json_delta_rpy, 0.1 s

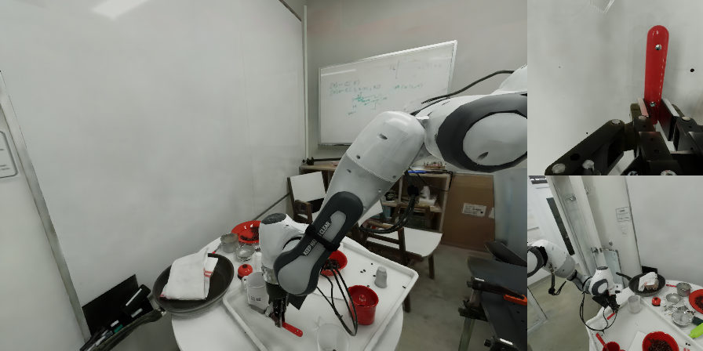R 659 128 57, -1 0 -100, 4 100 0, 13. Camera 392 565 649, 54 -80 -25, -84 -55 -6

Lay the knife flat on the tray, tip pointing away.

{"arm": {"grip": 0.00}}
